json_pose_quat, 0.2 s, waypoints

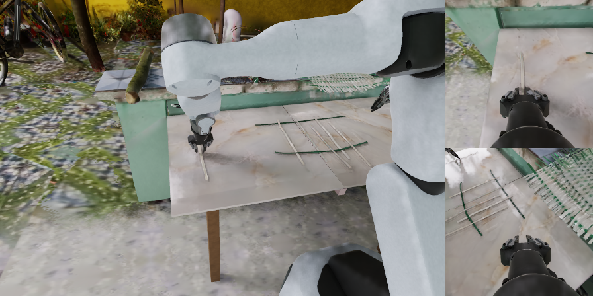R 506 -309 71, 23 36 -91, 83 -55 0, 27. L 449 503 11, 43 0 -90, 0 -100 0, 23. Camera -363 597 655, 77 -18 -61, -23 -97 0
{"right": {"position": [0.506, -0.309, 0.071], "rotation": [0.105, -0.861, -0.460, -0.191], "gripper": 0.027}, "left": {"position": [0.449, 0.503, 0.011], "rotation": [0.001, -0.976, 0.000, -0.219], "gripper": 0.023}}

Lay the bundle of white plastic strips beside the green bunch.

{"right": {"position": [0.506, -0.308, 0.071], "rotation": [0.105, -0.860, -0.462, -0.190], "gripper": 0.028}, "left": {"position": [0.449, 0.503, 0.010], "rotation": [-0.002, -0.977, -0.002, -0.213], "gripper": 0.013}}
